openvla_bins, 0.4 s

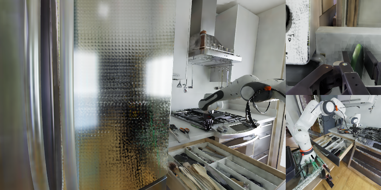R 606 329 1084, 3 99 16, -90 10 -42, 27. Camera 429, 3 -100 -9

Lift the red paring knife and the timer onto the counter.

132 94 113 128 127 126 0
